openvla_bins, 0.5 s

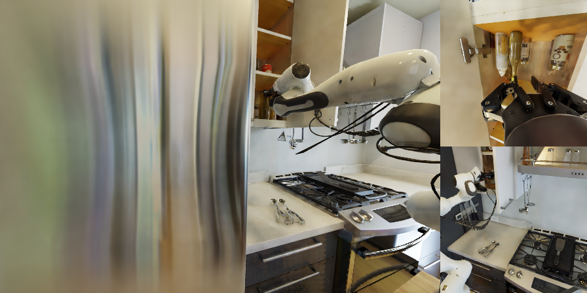R 323 -324 884, 0 -6 100, -100 0 0, 42. Camera 444, 2 -100 -9

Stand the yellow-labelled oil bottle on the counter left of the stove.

128 127 133 128 128 128 121
